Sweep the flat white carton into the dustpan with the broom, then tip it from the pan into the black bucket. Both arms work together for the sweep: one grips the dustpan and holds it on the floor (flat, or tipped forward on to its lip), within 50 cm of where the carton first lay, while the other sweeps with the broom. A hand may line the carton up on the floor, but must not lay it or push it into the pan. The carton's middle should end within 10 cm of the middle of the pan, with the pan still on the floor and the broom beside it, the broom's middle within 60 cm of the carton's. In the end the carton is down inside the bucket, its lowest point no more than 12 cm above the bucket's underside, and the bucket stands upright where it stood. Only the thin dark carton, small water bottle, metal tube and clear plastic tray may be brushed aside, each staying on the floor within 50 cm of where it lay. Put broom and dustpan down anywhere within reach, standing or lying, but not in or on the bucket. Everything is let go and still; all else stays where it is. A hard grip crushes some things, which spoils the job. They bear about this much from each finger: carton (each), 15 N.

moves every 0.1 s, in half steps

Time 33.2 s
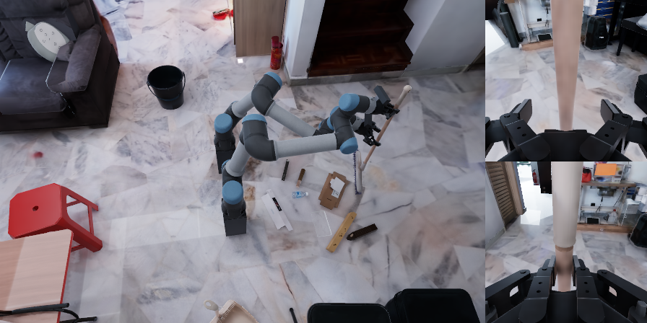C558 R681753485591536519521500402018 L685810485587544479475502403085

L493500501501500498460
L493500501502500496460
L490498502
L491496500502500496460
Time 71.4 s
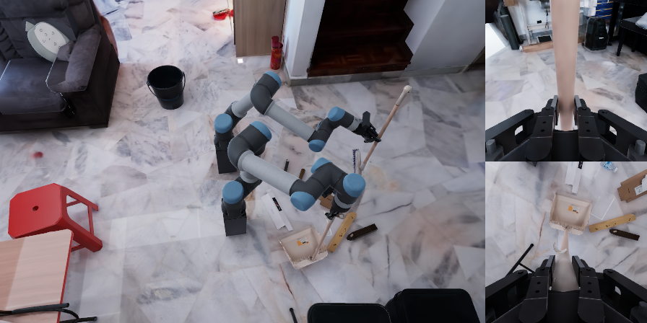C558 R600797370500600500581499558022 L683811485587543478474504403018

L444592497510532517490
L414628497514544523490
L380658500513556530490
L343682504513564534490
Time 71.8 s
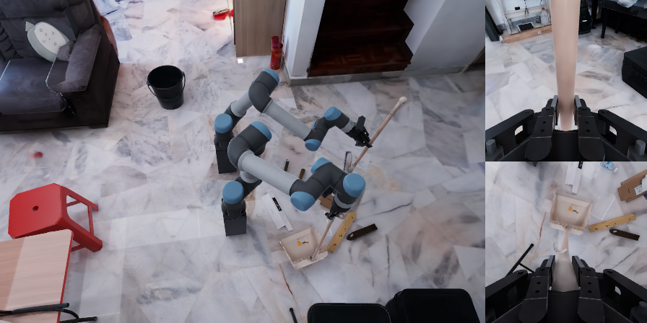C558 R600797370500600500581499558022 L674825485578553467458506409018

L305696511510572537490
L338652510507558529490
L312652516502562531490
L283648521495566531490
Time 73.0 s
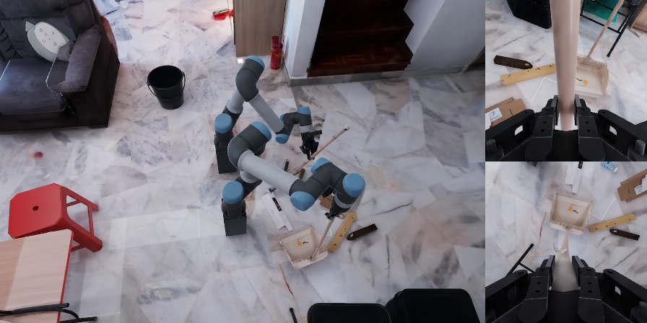C558 R600797370501600500581499558022 L602870492517564425411477461018

L308526530473534517490
L329516528474530515490
L347510525475526513490
L377504521480520511490
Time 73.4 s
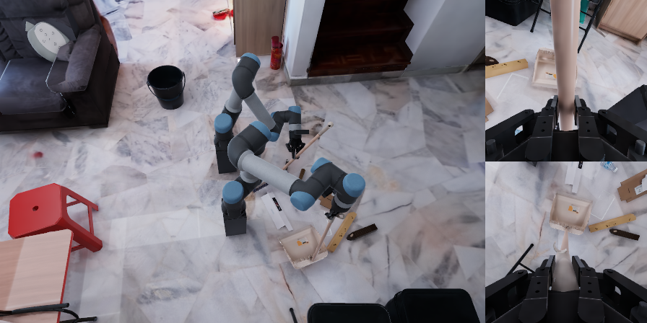C558 R600797370501600500581499558022 L583873495504558418409469474018

L417500514486514507490
L450498509492508503490
L474498504495504502490
L486498503
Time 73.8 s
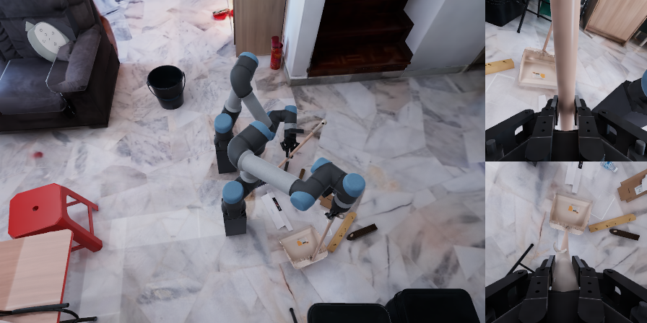C558 R600797370501600500581499558022 L573873496497553415408465481018

L493498501
L496498500
hold
hold
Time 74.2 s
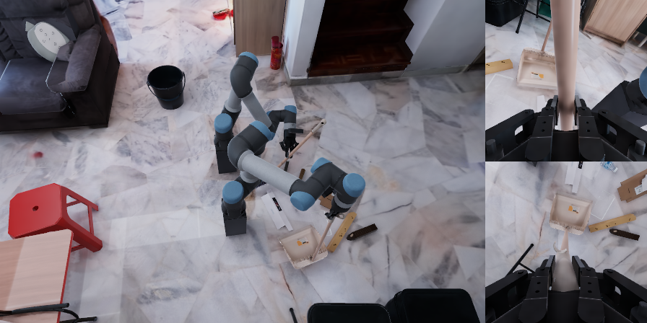C558 R600797370501600500581499558022 L572873497497552415408465481018

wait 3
R499506502497498501490 L501512498
R498512504 L502524495
R497518507 L503536493502498501490
R498522510497496501490 L504544491
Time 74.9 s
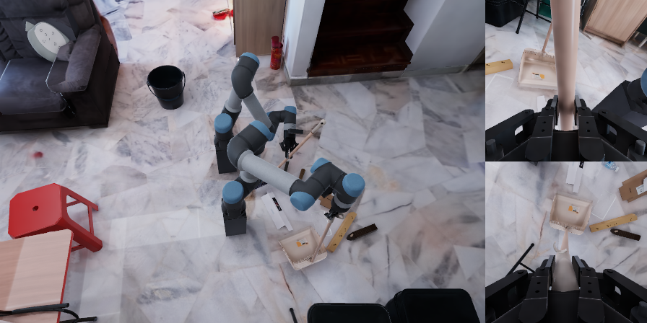C558 R599799370500600500581500559022 L572875496497552415408465481018

R497524512 L505550489
R496526514496496500490 L505552489502496501490
R496526514 L505554489
R496524514 L504548491
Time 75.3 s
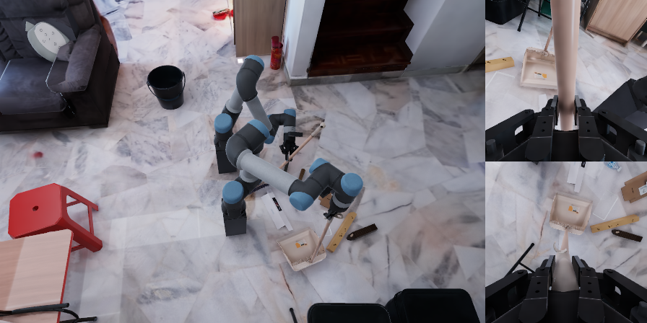C558 R599802371500600498580501560022 L573880495498552415408465480018

R496524514 L508538482
R496524514497498501490 L511530474
R496526514497496501490 L515522465
R494528513 L518518460
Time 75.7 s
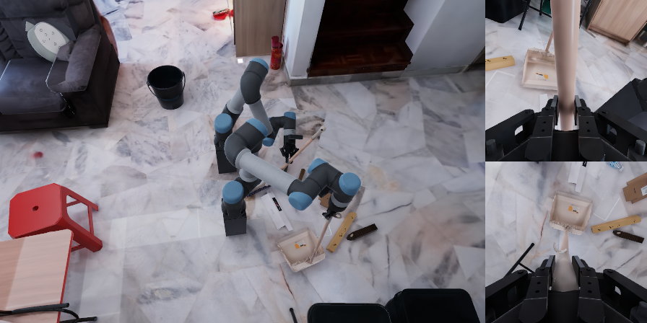C558 R598805372500600497580502560022 L574884492499552415409465480018

R494528513496496500490 L519516456
R494528513 L520514454
R496528514496496500490 L523514453
R497522512 L519512462
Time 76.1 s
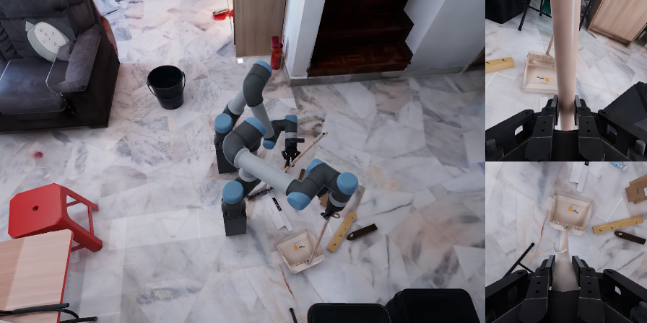C558 R598808374500600496579503561022 L576885487499552415409465480018

R499516508 L519508462
R499508506 L519506462501500498490
R499508506 L520504459
R500508504 L520502454499500497490
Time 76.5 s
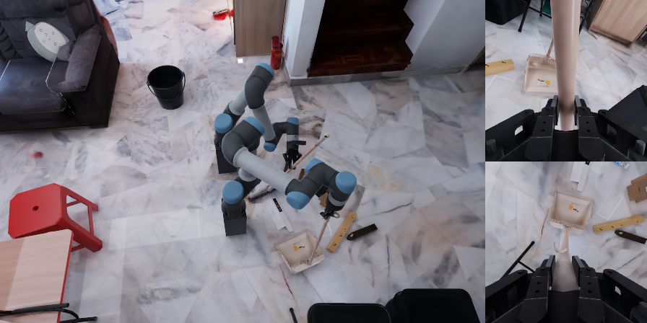C558 R597808374500600494579503562023 L578886483499552415409465480018

R500508504 L521502452
R500508504 L521502452
R500508504 L523502453
R500508504 L520502459498498499490
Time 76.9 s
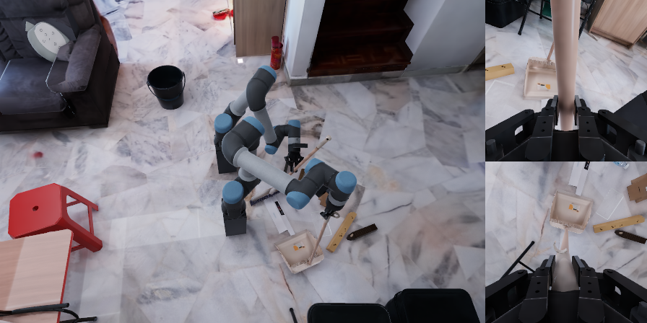C558 R597808374500600494578503562022 L580885478499552415408466480018

R500508504 L520502459
R500508504 L521502457
R500508504 L520502454498500499490
R500508504 L521502452
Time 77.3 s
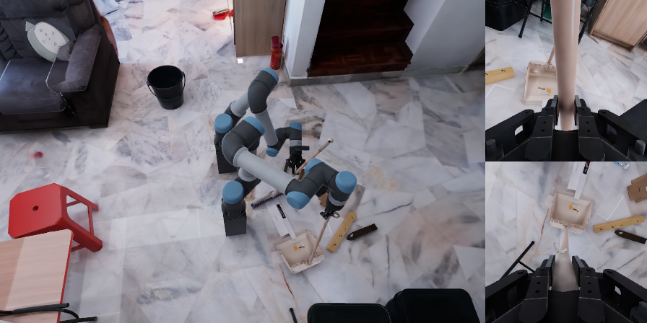C558 R597808374500600494578503562022 L583885473500551414408466480018

R500508504 L521502452
R500508504 L523502451498500499490
R500508504 L523502451
R500508504 L521502457
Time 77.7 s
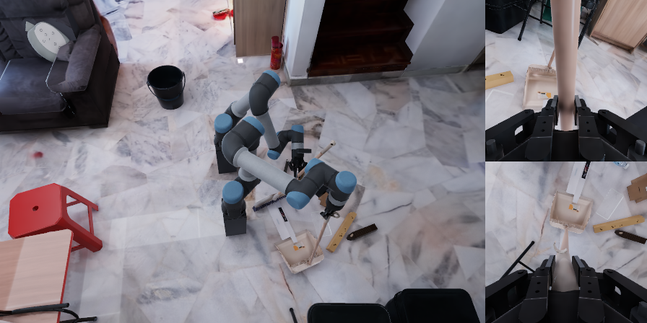C558 R597808374500600494578503562022 L585885467500550414408466480018

R500508504 L521502457498500499490
R500508504 L519502456
R500508504 L520502454496500498490
R500508504 L521504452
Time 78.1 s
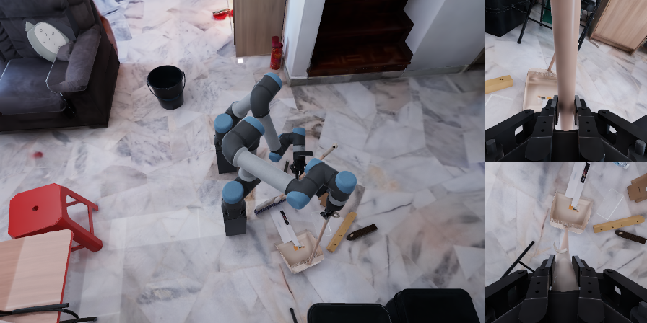C558 R597808374500600494578503562022 L587885463500549413408466481018

R500508504 L521504452
R500508504 L521504452
R500508504 L523502453
R500508504 L521502457498500499490
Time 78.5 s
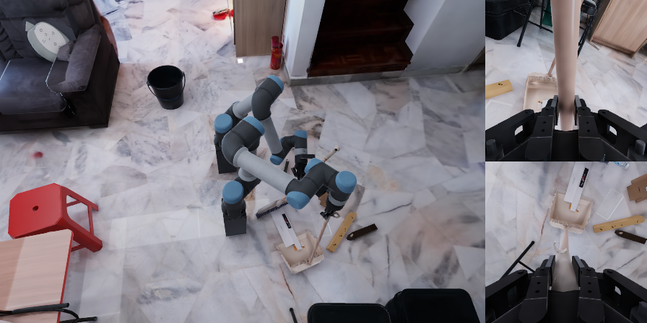C558 R597808374500600494578503562022 L590885457500548413408466481018

R498508504 L521502457
R498508504 L519502456
R500508504 L520502454498500499490
R500508504 L521502452
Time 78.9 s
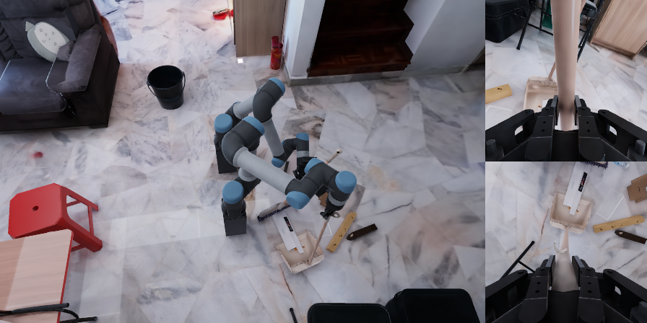C558 R597808374500600494578503562022 L592885452500548412408466481018

R500508504 L521504452496500498490
R500508504 L522504451
R500508504 L522504451
R500508504 L519504456
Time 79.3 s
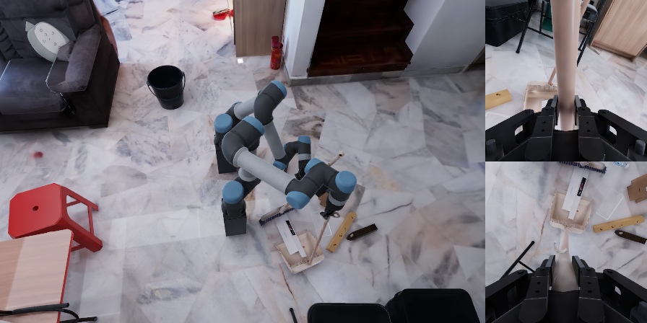C558 R597808374500600494578503562022 L594884447500546411408466482018

R500508504 L519502456
R500508504 L519502456498500499490
R500508504 L522502455
R500508504 L523504453
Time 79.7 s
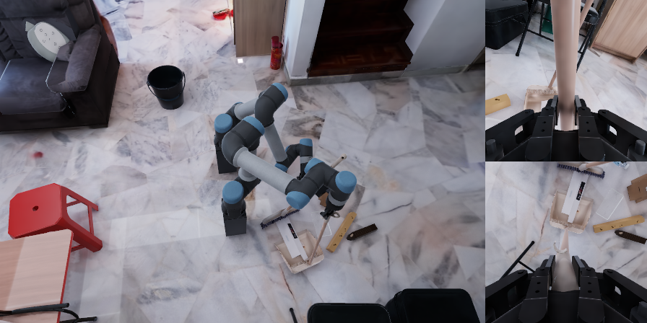C558 R597808374500600494578503562022 L596884443501546411407467482018

R500508504 L521504452498500499490
R500508504 L521504452
R500508504 L521504452498498499490
R498508504 L519504456
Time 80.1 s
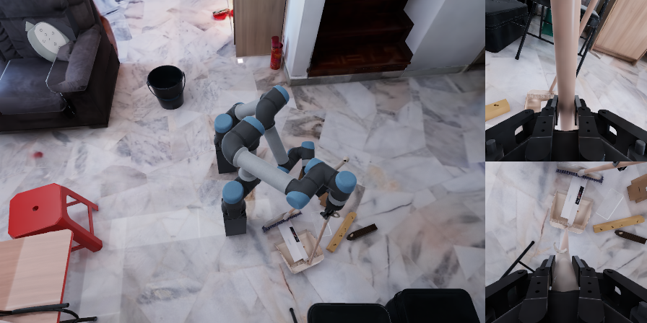C558 R597808374500600494578503562022 L599884437501545411407467483018

R498508504 L513492471
R500508504 L507482484
R501508503 L502470495
R501508503 L499462502
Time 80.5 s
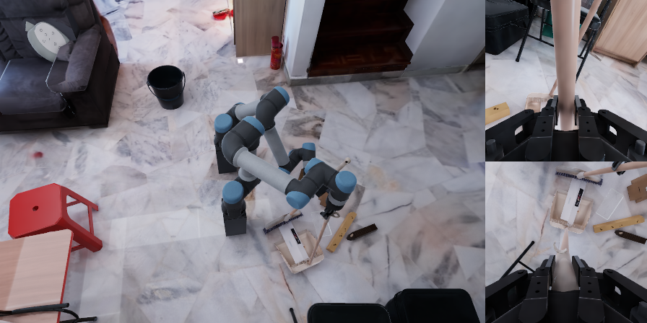C558 R597808374500600494578503562022 L600882434501545410407467482018

R501508503 L498456504
R501508503 L497454507
R501508503 L496452509
R501508503 L496454509
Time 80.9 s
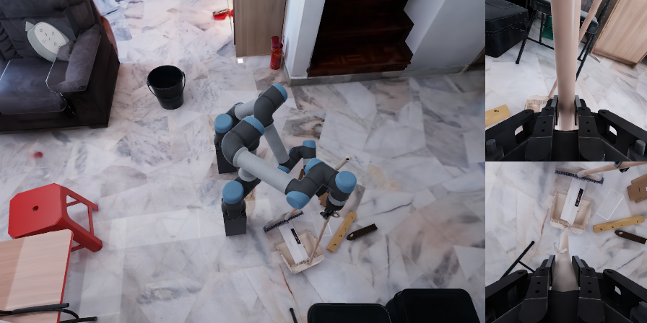C558 R597808374500600494578503562022 L599877435501544410407467482018

R501508503 L497464507
R501508503 L497466507
R501508503 L497468507
R501508503 L497468507
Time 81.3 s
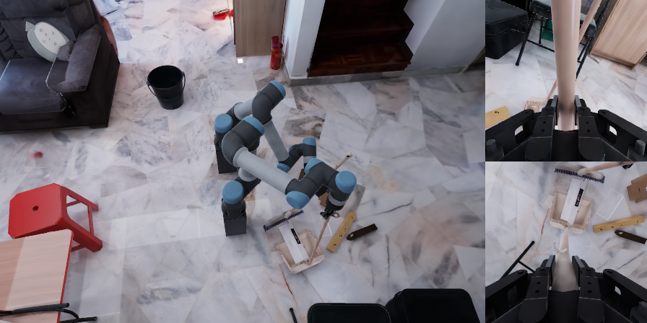C558 R597808374500600494578503562022 L599873436502545410407467482018

R501508503 L497470507
R501508503 L497472507
R501508503 L498474505
R501508503 L498476505
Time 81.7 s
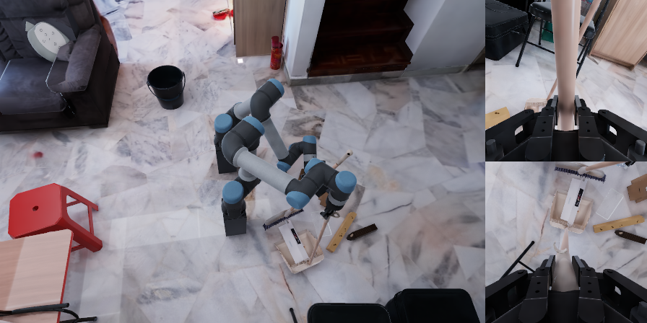C558 R597808374500600494578503562022 L598869437502545410407467482018

R501508503 L498478505
R501508503 L498480505
R501508503 L498482504
R501508503 L498482504
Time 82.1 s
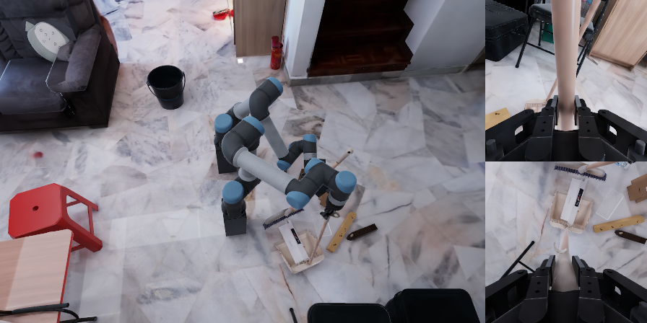C558 R597808374500600494578503562022 L598867437502545410407467482018

R501508503 L498484504
R501508503 L498486504
R501508503 L498488504
R501508503 L499490502
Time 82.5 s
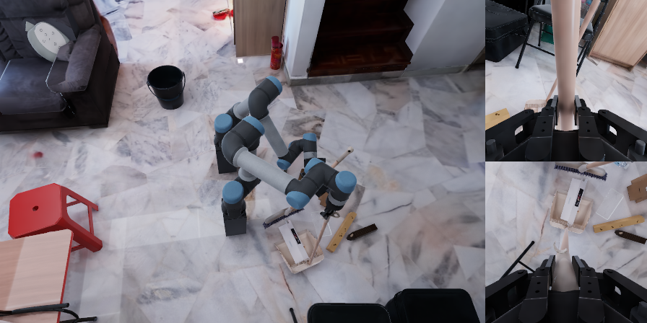C558 R597808374500600494578503562022 L598865438502545410407467482018

R501508503 L499490502
R501508503 L499490502
R501508503 L499492502
R501508503 L499492502
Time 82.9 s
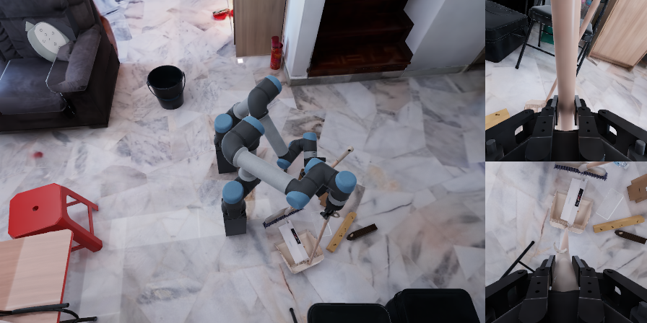C558 R597808374500600494578503562022 L598864438502545410407467482018

R501508503 L499492502
R501508503 L499492502
R501508503 L499492502
R501508503 L499492502
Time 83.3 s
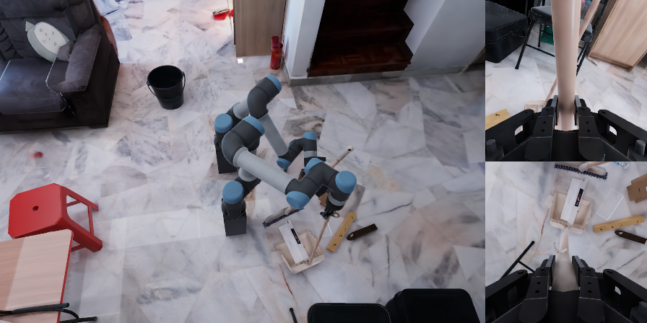C558 R597808374500600494578503562022 L598863438502545410407467482018

R501508503 L499492502
R501508503 L499492502
R501508503 L499494502
R501508503 L501496503
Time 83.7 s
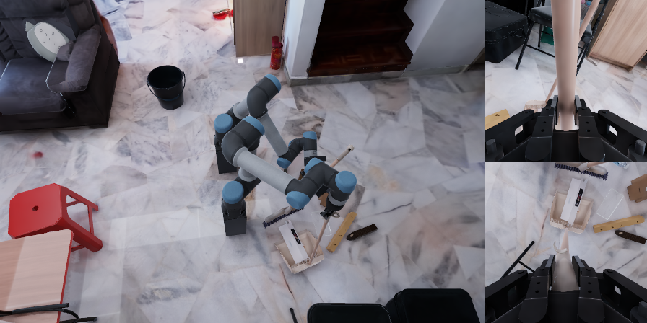C558 R597808374500600494578503562022 L598862438502545410407467482018

R501508503
R501508503
R501508503
R501508503
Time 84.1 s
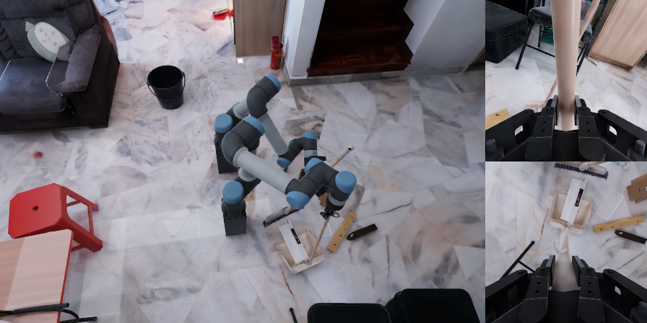C558 R597808374500600494578503562022 L598862439502545411407467482018

R501508503
R501508503
R501508503
R501508503
R501508503
R501508503
R501508503
R501508503 L505500504
R501508503 L519502526501496498490
R501508503 L542508558503492499490
R501508503 L568512600505484498490
R501508503 L593520647509478500490
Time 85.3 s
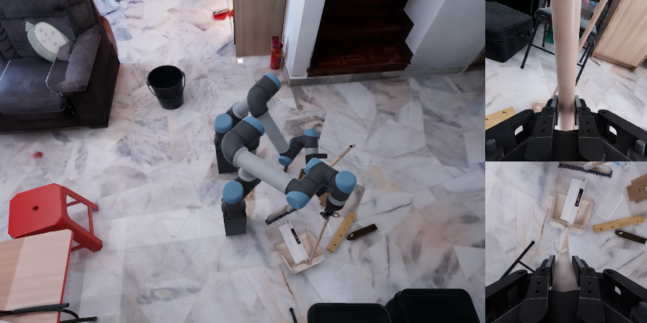C558 R597808374500600494578503562022 L602862444505545411408468479018

R501508503 L612524698511470500490
R501508503 L624530746514464502490
R501508503 L596526704513472501490
R501508503 L596528739514468502490
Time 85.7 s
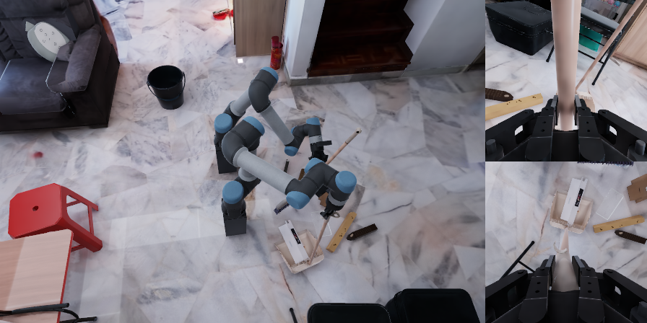C558 R597808374500600494578503562022 L616865469516550415411469465018

R501508503 L590532777514464504490
R501508503 L568528728512470503490
R501508503 L563532776513464506490
R501508503 L540524708509472504490
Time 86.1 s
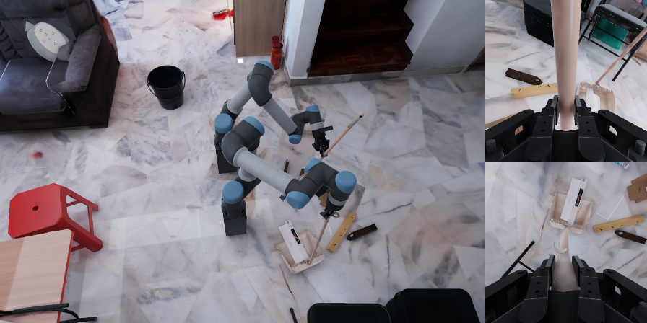C558 R597808374500600494578503562022 L626868499527554420417470452018

R501508503 L531530763510466507490
R501508503 L518524702508474506490
R501508503 L506530767510466507490
R501508503 L499524707508474506490
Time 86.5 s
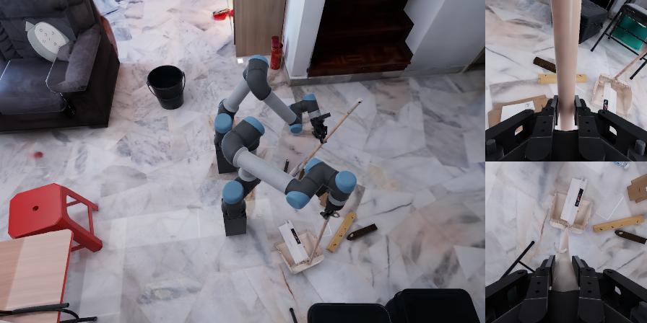C558 R597808374500600494578503562022 L629871527535558427425471441018

R501508503 L481528769509466508490
R501508503 L479522709508474508490
R501508503 L454528770509464510490
R501508503 L457524708506472507490
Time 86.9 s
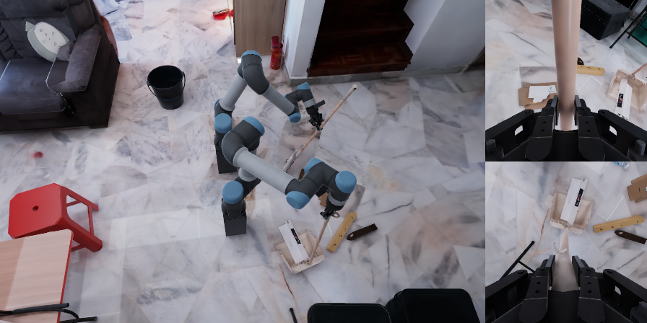C558 R597808374500600494578503562022 L627874556542562434434471431018

R501508503 L426530764507464510490
R501508503 L437524704505472509490
R501508503 L402528754504466511490
R501508503 L418522693503474508490
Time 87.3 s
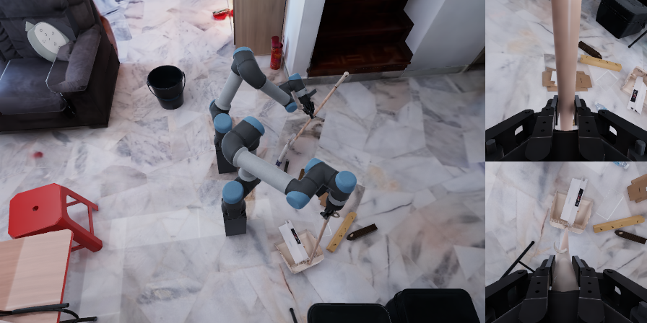C558 R597808374500600494578503562022 L619877584548565441445471422018

R501508503 L378528739504466511490
R501508503 L399522681503474508490
R501508503 L356526719501466512490
R501508503 L384520665500474509490
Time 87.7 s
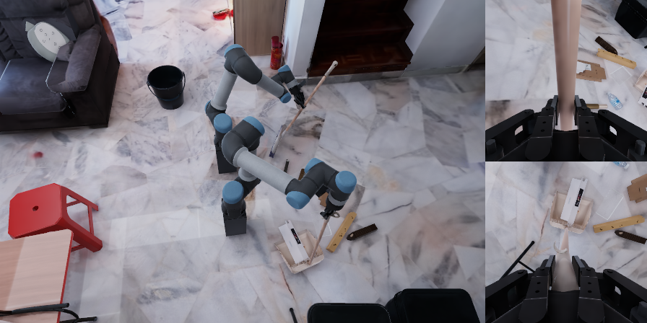C558 R597808374500600494578503562022 L606879609553567448456470416018

R501508503 L342524697500466511490
R499508502 L302528713498462510490
R499508502 L331522671499468508490
R499508502 L299524676498464510490
